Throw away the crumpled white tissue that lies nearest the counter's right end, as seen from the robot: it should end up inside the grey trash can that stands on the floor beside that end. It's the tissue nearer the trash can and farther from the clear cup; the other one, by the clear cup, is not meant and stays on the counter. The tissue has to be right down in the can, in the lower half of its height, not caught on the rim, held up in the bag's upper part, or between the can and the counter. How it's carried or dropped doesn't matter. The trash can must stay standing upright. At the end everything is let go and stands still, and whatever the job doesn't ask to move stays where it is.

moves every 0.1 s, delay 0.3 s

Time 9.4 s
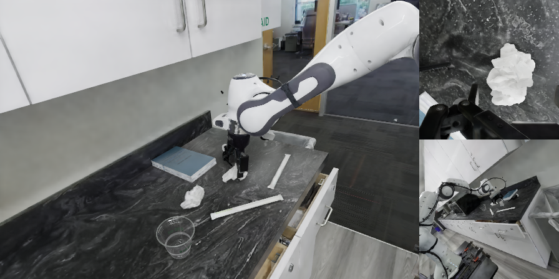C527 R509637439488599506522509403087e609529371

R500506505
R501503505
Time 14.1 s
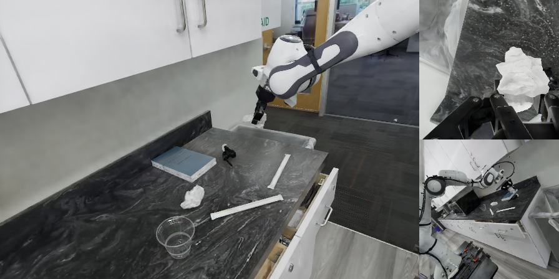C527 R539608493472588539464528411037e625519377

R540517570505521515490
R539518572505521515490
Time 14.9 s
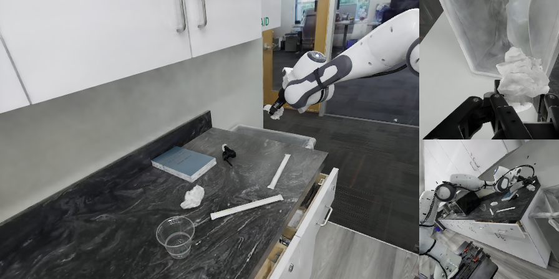C527 R566618530472575560426523436037e629538392

R506502521502505506490
R505500515501504504490
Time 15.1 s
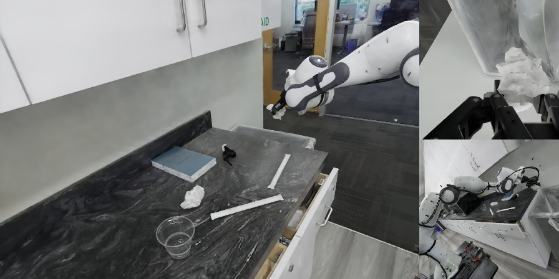C527 R569620536473573562422522441037e630544394

R505499511501503504490
R505499508500502503490
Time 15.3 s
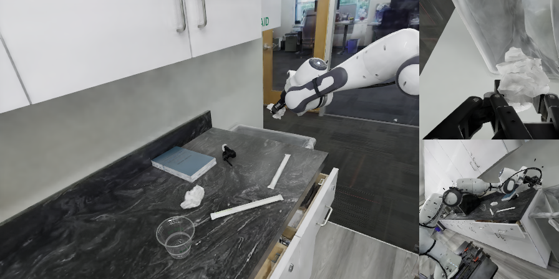C527 R569620539473572564421521443037e630548395

R505500506500502503490
R506500505
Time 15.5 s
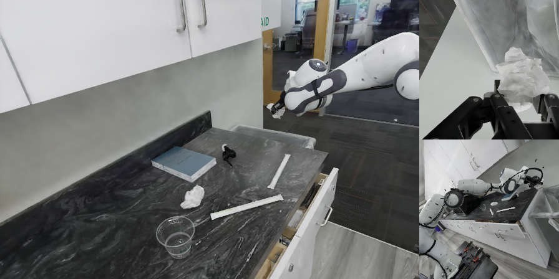C527 R569620540473571565420521444037e630550395

R506500505
R506500504
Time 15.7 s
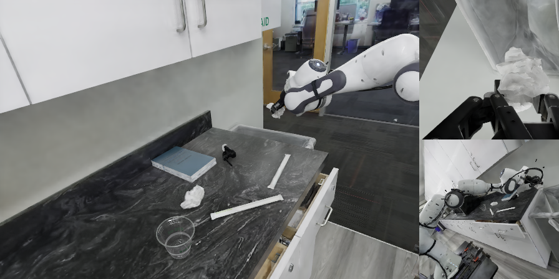C527 R569620540473571565420521444037e630550396

R504500503
R502500501
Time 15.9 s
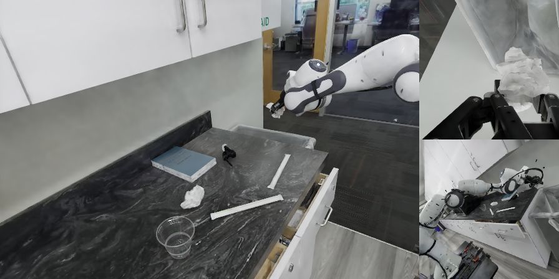C527 R569620541473571565419520445036e630551396

hold
hold
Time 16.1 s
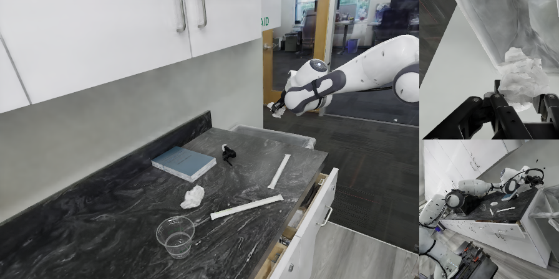C527 R570620541472571565418518446036e630551396

hold
hold
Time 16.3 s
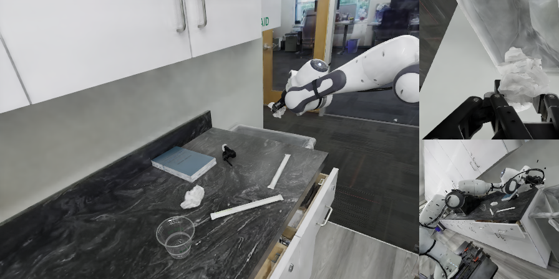C527 R571620542472570565418518446036e630551396

hold
R499500499500499500540
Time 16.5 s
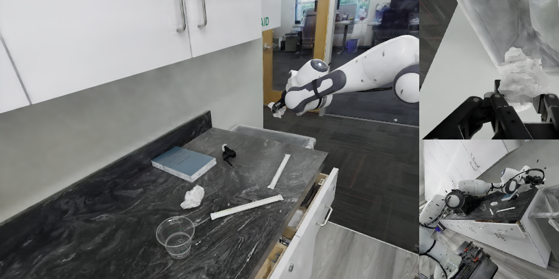C527 R571620542472570565418518446036e630551396

R499500499499500500540
R499500499499500500540
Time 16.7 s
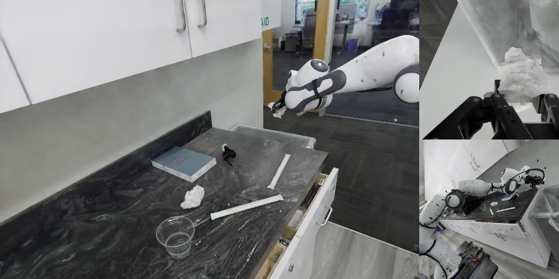C527 R571620542472570565418519445036e630551396

R499500499499500500540
R499501499499500500533
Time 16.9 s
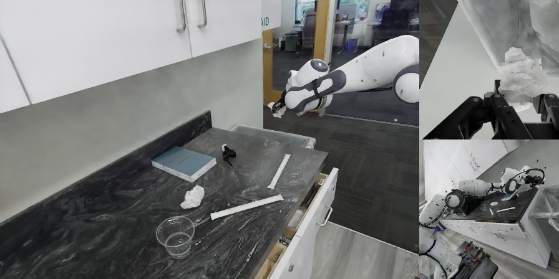C527 R571620542472570565419519445044e630551396

R499501499499500500524
R499501499499500500515
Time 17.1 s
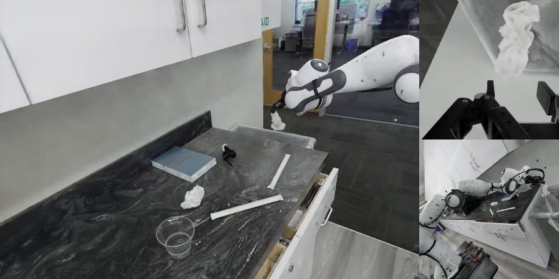C527 R571620542472570565419519445058e630551396

R499501499499500500506
hold
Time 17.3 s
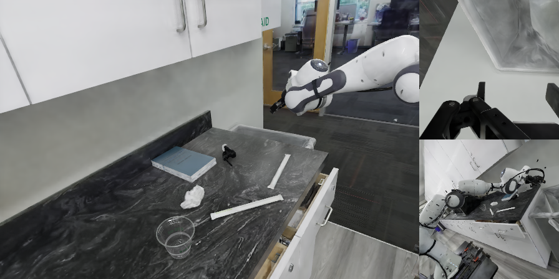C527 R571620542472570565419519445077e630551396

hold
hold
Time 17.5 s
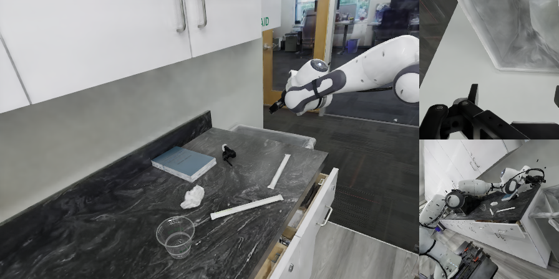C527 R570620542472570565419519445087e630551396

hold
hold
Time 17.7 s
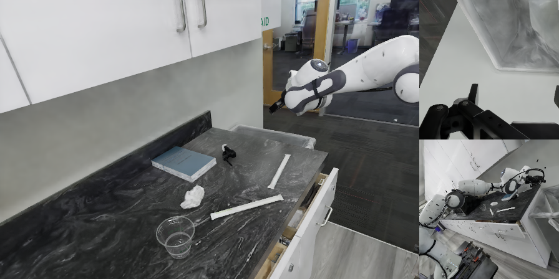C527 R570620542472570565419519445087e630551396

hold
hold
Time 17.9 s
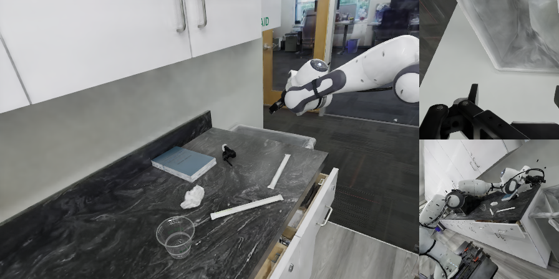C527 R570620541472571565419519445087e630551396

R504496492496500498500
R508491483491500496500
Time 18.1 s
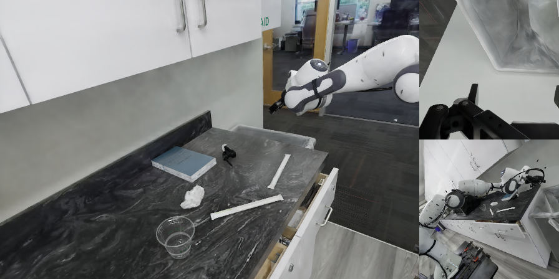C527 R570620541472571565419518445087e630551396

R515482469484501493500
R521473456478501490500
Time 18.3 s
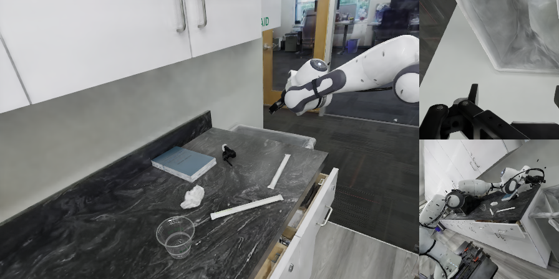C527 R570620541472571565419518445087e630551396

R527467445474501488500
R532464439473502487500
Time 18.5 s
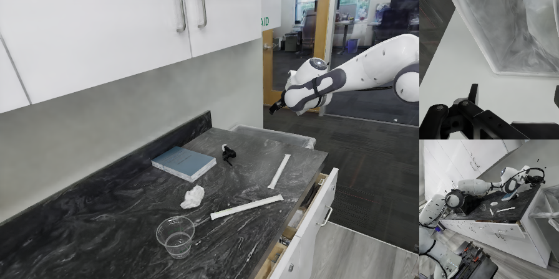C527 R570621540473574562419517444087e630550396

R533469442476503488500
R532476448479503489500
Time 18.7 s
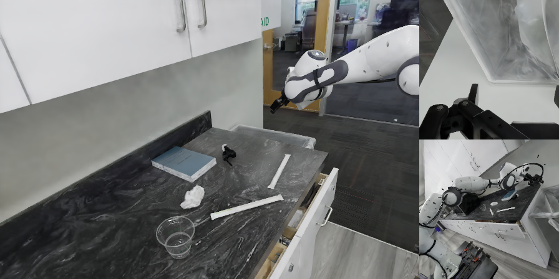C527 R571618536475581553420514441087e631545395

R528486460485503490500
R524493471490503492500
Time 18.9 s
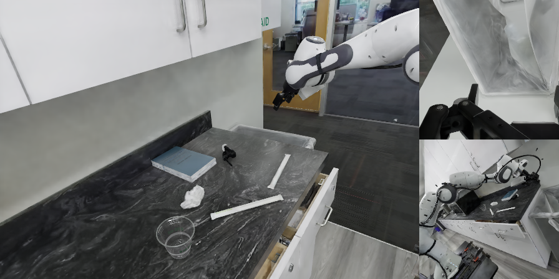C527 R574611526480590538421509439087e632536392

R519499481494503493500
R516501488497503494500
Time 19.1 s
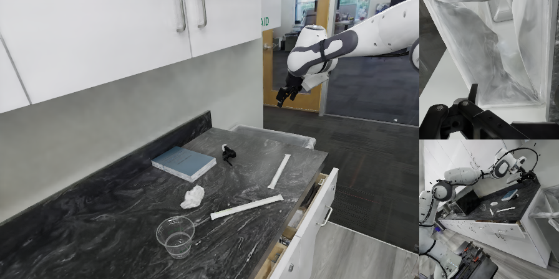C527 R577607520483594529422505438087e632532391

R515501491499503495500
R514499494500503496500
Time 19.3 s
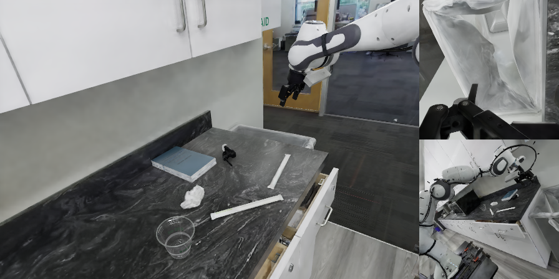C527 R578607518485595526422504438087e633531390

R513499494500503496500
R513498494500503496500
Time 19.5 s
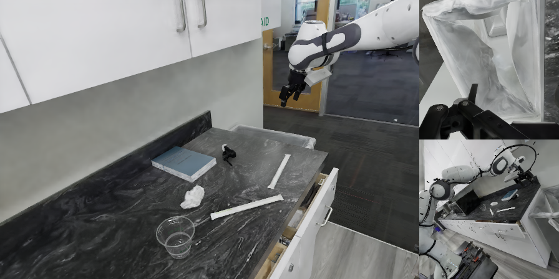C527 R578607517485596525422504438087e633531390

R511498494500503496500
R508499494500502498500
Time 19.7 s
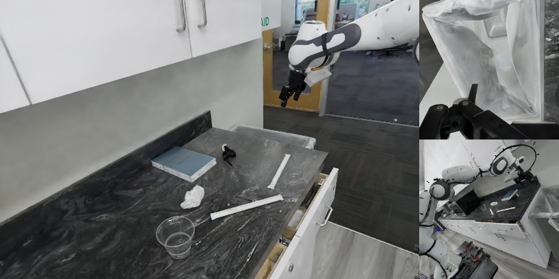C527 R579607517486596525422505438087e633530390

R505502495
R502503497
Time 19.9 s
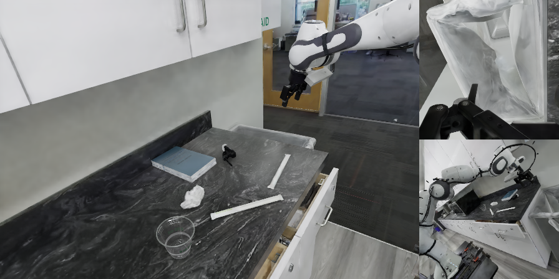C527 R580607517488596525421506439087e633530390

R501504500
R499503502
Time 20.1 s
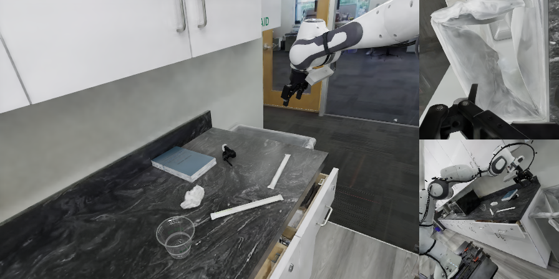C527 R581606516489596525420507440087e633528389

R498501503
R498500504
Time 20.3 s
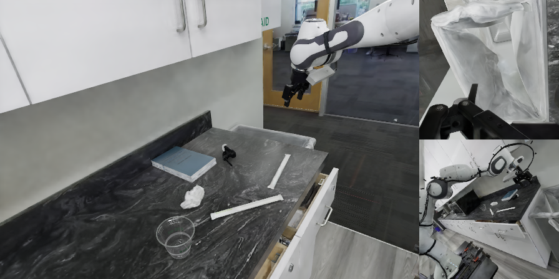C527 R582606515490596524420507440087e633527388

R498499503
R498500503
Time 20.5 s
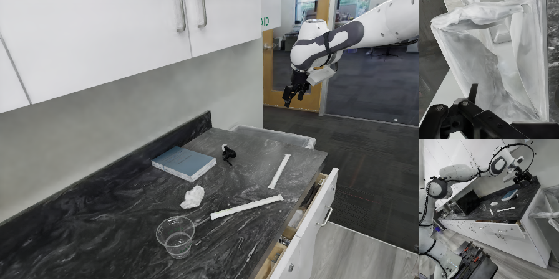C527 R582607515490596524420507440087e633527388

R498500502
R499500502
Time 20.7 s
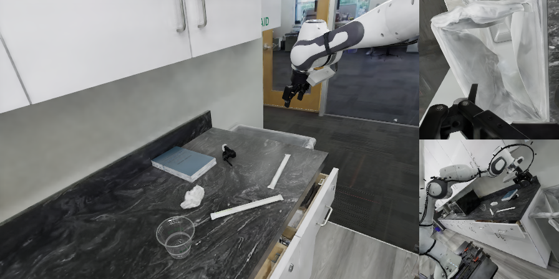C527 R582607515490596525420507440087e633527388

R499501501
hold
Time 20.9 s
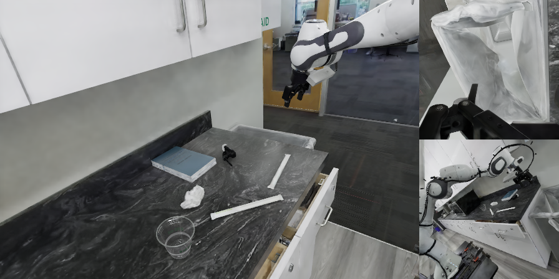C527 R582607515489596525420507440087e633527388

hold
hold
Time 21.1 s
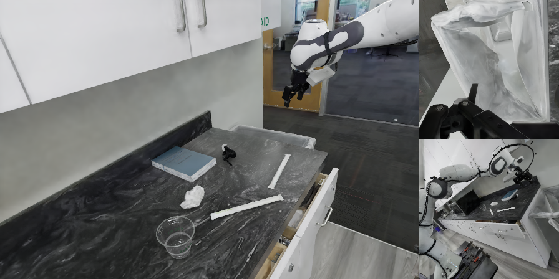C527 R582607515489596525420507440087e633527388

hold
hold
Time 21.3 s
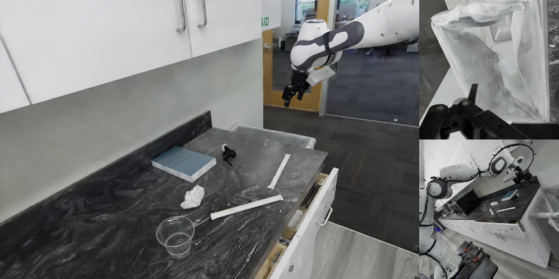C527 R582607515489596525420507440087e633527388

hold
hold
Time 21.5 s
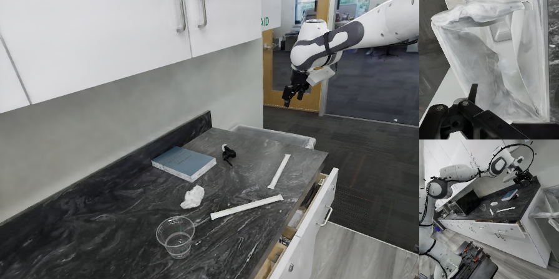C527 R582607515489596525420507440087e633527388

hold
hold
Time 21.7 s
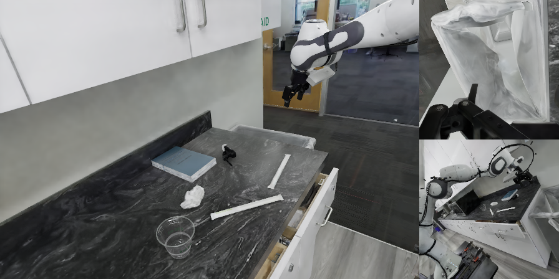C527 R582607515489596525420507440087e633527388

hold
hold
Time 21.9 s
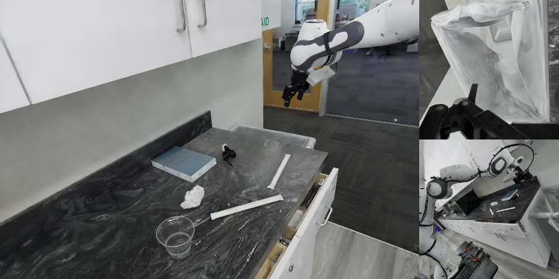C527 R582607515489596525420507440087e633527388

done
